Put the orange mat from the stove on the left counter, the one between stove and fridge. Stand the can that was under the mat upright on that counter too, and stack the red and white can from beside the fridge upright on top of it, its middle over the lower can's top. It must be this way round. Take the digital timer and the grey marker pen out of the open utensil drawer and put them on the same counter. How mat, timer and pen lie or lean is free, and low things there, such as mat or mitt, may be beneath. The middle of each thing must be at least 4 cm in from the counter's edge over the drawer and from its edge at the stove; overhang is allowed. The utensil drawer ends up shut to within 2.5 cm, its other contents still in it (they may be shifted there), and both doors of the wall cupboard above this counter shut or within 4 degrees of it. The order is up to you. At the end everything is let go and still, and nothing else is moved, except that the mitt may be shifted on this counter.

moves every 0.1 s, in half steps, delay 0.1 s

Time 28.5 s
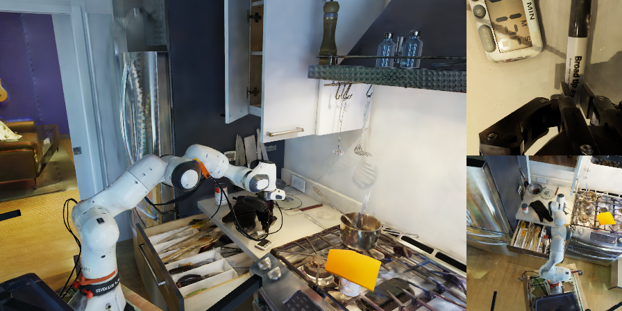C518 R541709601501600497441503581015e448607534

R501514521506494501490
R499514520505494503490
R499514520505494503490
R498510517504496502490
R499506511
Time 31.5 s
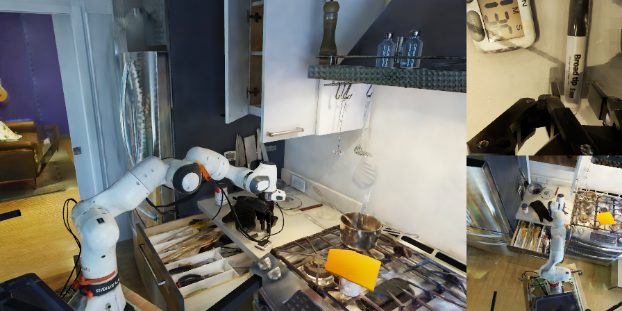C518 R541711604500600500439500579036e448609535

R478406487
R464392478
R450392470
R442398464
R453432469
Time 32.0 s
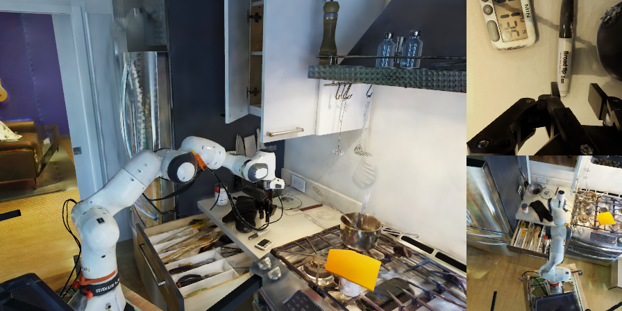C518 R538694603501600500439500579036e445599533

R465464476
R479492485
R488508489
R496512496
R500508500
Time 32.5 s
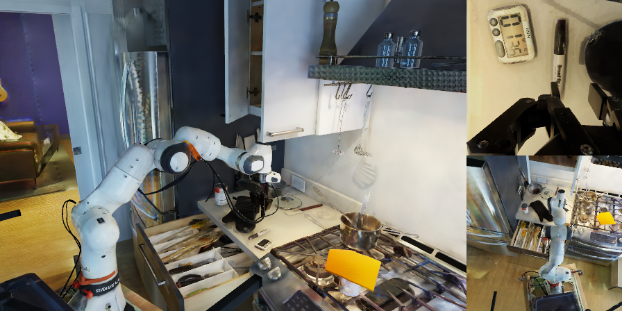C518 R533687599499600499439500579036e441590530

R504502502
R504498504
R504498504
R504498502
hold
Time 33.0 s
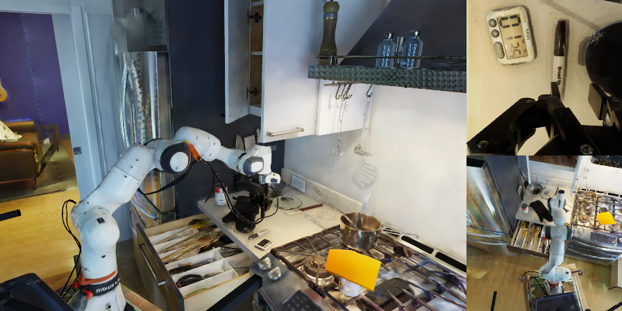C518 R533688599500600500439500579036e440590530

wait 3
R492502503e497496501
R470508514499502502500e489490504
R434516529496504503500e477480506
R391524543496506504500e463470511
R347532555493508505500e447458511
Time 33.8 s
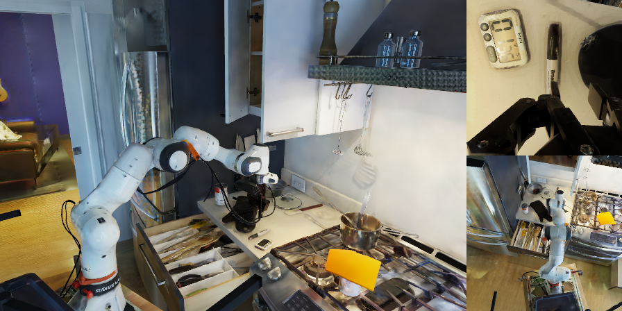C518 R528689602499600499440500580036e438588531

R307536555488510505500e433446509
R272540544484510505500e421438505
R245542526482510504500e411430498
R225542503481510502500e403426487
R216542473480508499500e400422476
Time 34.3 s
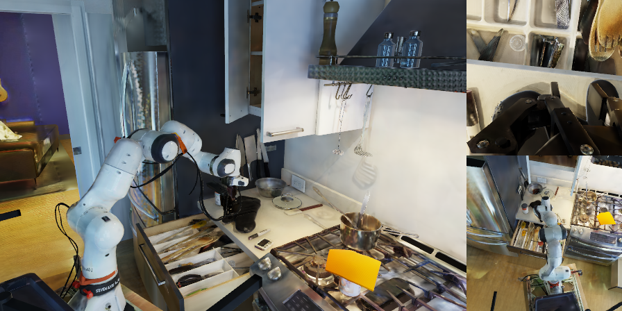C518 R489698614493599492445503583036e426580534

R302524465487506495500e426440474
R304520444486504493500e425440467
R301522420485504490500e424442460
R275528396481504488500e415440451
R266530373481504484500e409440445
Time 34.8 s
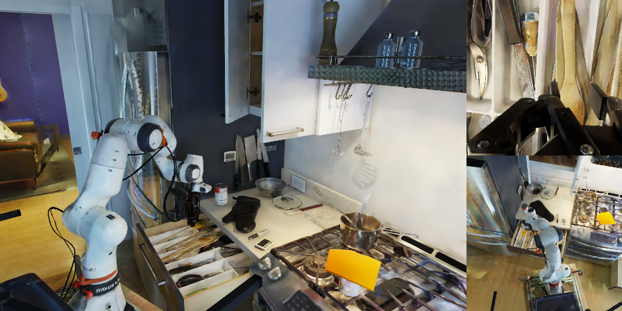C518 R444707607493598480448513584036e411570531

R283526357483502480500e413444438
R317520347486500479500e421448431
R355512348490500479500e430454429
R393508361492500480500e443462431
R425502382496500482500e453468438
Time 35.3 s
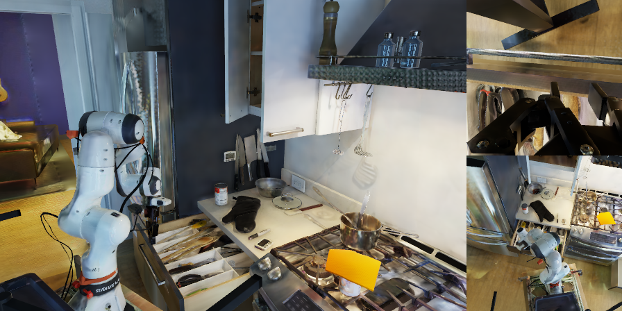C518 R403715579502595467451529582036e396562523

R450498412499500484500e466476447
R472492448502498487500e478482460
R490488484504498491500e487490473
R501486507504498496500
R504486520
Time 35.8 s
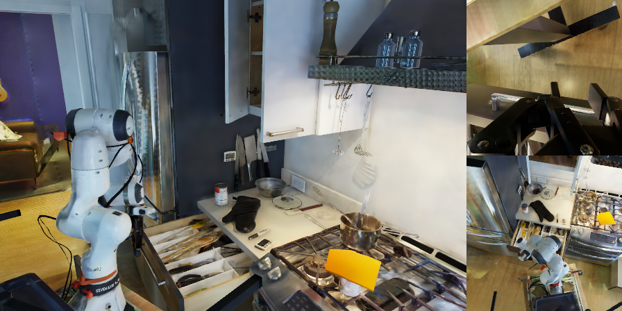C518 R394716561508593464454535581036e390558516

R504488524
R504490524
R504490524
R503492521
R502494519
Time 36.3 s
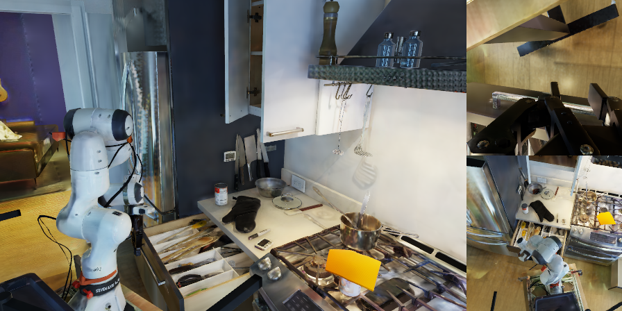C518 R394716562508594466453534582036e390558515

R503496513
R502498505
hold
hold
hold
